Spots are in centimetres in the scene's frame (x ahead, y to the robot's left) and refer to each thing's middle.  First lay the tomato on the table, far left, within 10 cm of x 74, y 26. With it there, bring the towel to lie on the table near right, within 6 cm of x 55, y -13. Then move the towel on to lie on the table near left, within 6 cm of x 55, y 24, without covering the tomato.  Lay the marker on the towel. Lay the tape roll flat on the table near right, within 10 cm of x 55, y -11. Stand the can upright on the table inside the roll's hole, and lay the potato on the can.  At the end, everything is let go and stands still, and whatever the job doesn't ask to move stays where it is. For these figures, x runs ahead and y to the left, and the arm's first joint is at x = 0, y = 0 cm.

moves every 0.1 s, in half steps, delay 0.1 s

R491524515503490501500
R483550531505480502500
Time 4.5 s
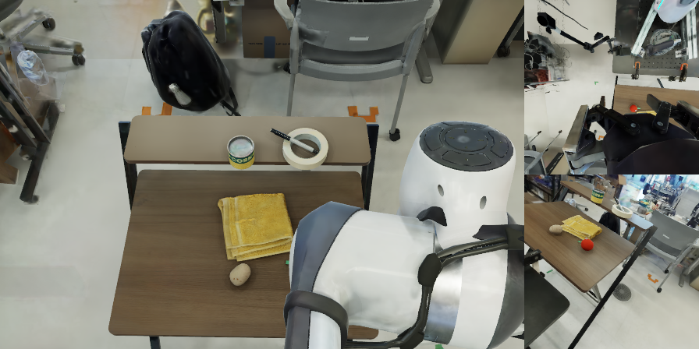C560 R552658283515598485401514492092e500565184

R479560537505476502500
R473576540505470502500
R471582543506468504500
R471582545508466503500
R470584546509464505500
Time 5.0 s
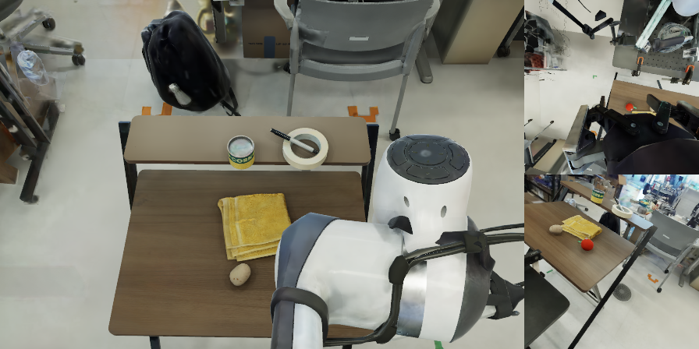C560 R548668290517598490404514478092e501565189

R468584546509464505500
R467582545509464505500
R468584546509464505494
R468584546508464508494
R470582546508466508500
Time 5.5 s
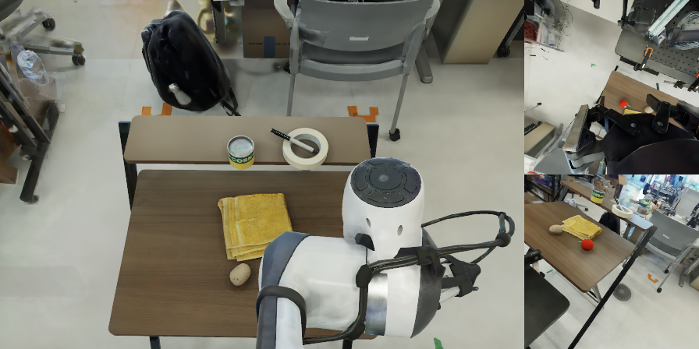C560 R543683299517599498411514458088e502566197

R470584548507466506500
R470584548509466505500
R470584548509466505500
R470584546509464505500
R470584548509464505500
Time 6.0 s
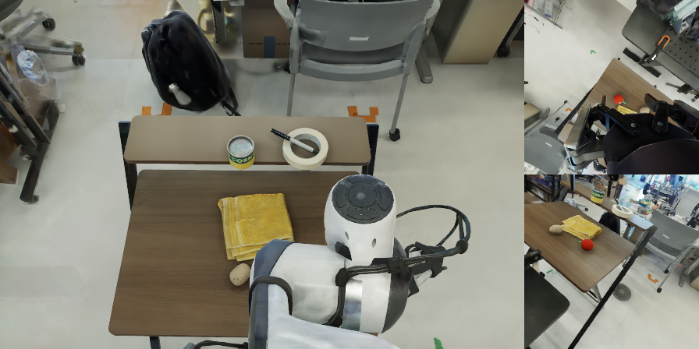C560 R538697308514599505421514440086e502569209

R470582546509464505500
R468582548508464503500
R470582552508464503500
R473580555508466503500
R476582556509466505494
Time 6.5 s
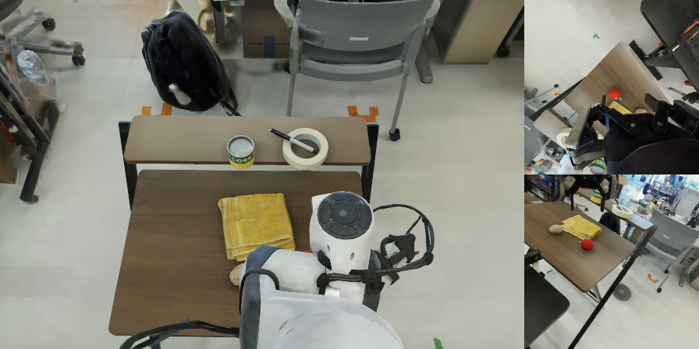C560 R531712316509599512436515425086e503574222

R482580554508468503494
R484572550508470503495
R488560542508476503500
R490548537506480504500
R492538532505482502500
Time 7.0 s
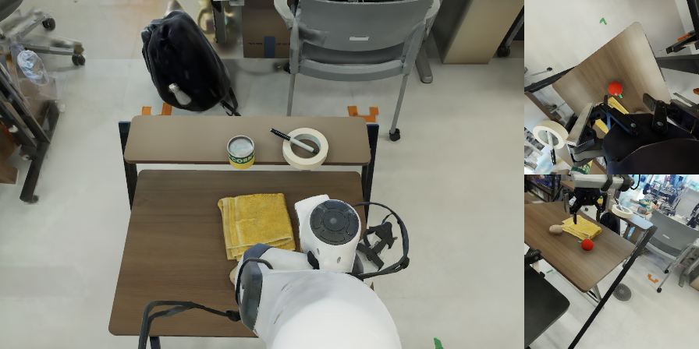C560 R527725324505598517450517415080e505581234

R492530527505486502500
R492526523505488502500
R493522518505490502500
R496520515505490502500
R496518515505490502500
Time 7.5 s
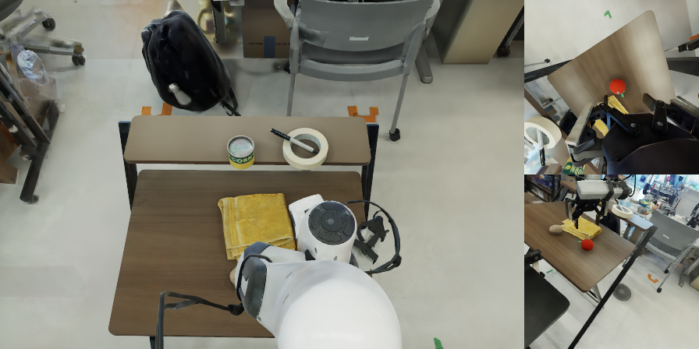C560 R525731328503598519457518412080e508585239

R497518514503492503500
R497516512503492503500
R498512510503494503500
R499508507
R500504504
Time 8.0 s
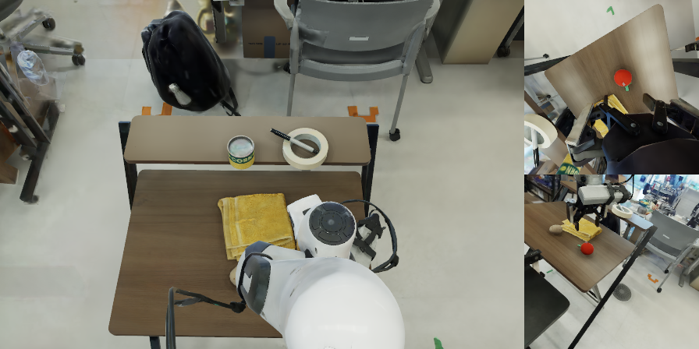C560 R524733330502598519461518410080e509588241

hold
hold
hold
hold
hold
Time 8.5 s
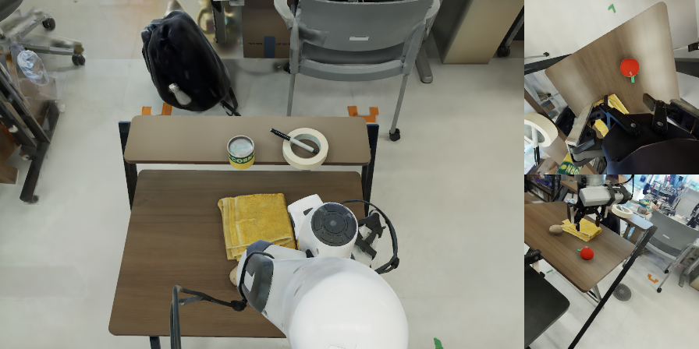C560 R525734330501598520461519410080e510588241

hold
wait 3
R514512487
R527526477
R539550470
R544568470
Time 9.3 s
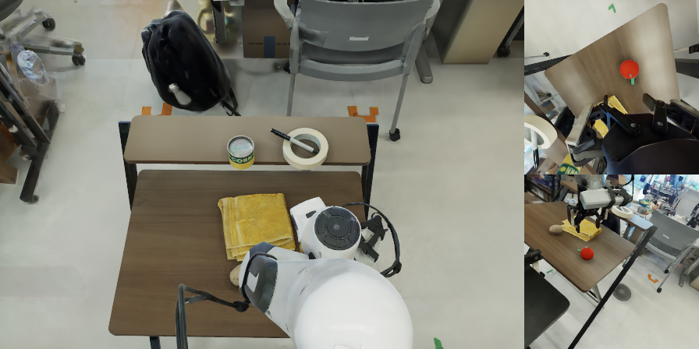C560 R526735329501598521461519410080e512589242

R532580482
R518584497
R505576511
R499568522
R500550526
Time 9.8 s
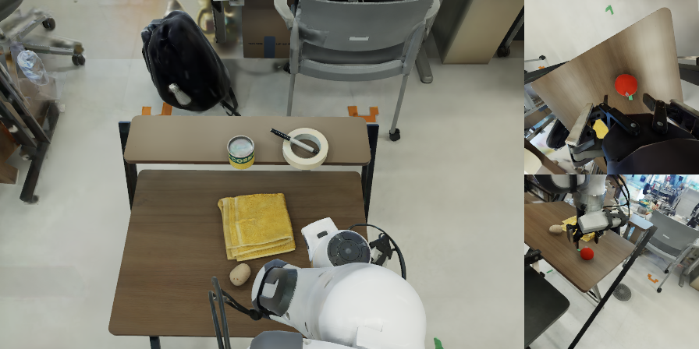C560 R531749325501598520461519410080e517596246

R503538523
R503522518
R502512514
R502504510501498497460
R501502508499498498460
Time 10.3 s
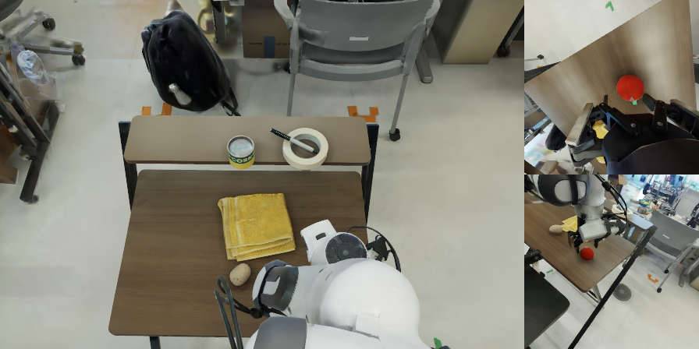C560 R531755327500598521460519410079e518602250

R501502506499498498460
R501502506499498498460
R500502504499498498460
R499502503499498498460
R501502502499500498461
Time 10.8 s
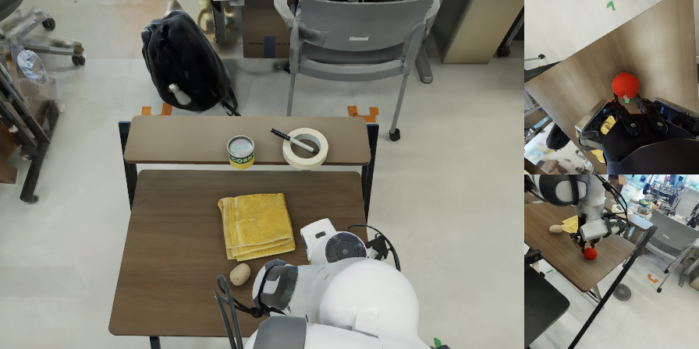C560 R531754328500598521461520410035e518602250

R504502498499500498471
R506502498499502498480
R506500498497502499490
hold
hold
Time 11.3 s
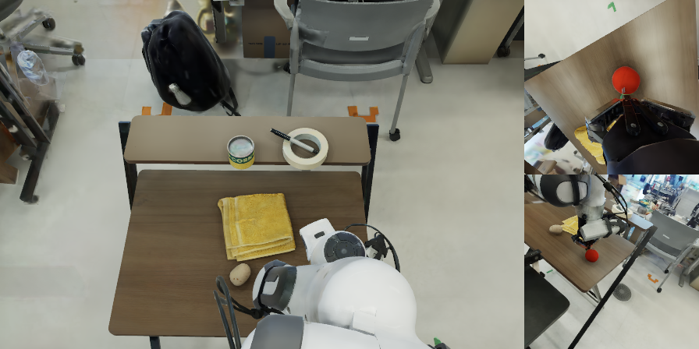C560 R532755328501598521462520410001e518602251

hold
hold
hold
hold
hold
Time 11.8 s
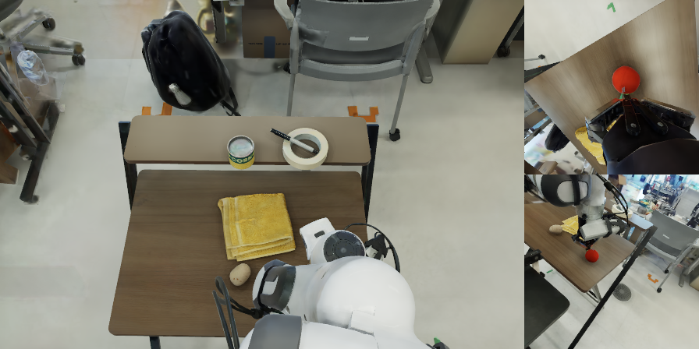C560 R532755328501598521461520410001e517602251

hold
R499478498
R499460498
R499424498
R498392496
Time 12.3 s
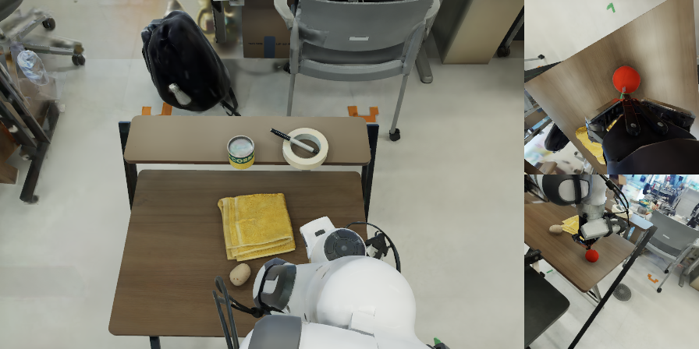C560 R532754329501598520461519410001e517601250

R496398491
R493418483
R491450478
R490476476
R489490479
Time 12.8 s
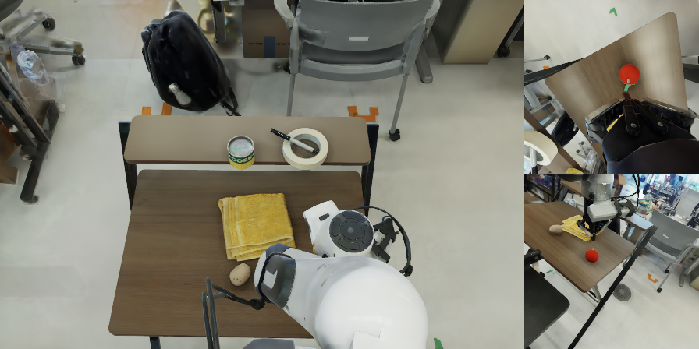C560 R533740330502598520461520410001e515593244

R490494482
R492494486
R491492489
R492490491
R493490494
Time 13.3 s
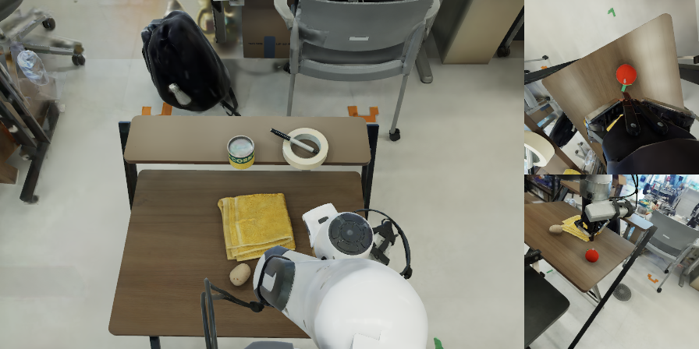C560 R532740328502598519461519410001e515592244

R497492497
R502496499
hold
R503502503
R502502504
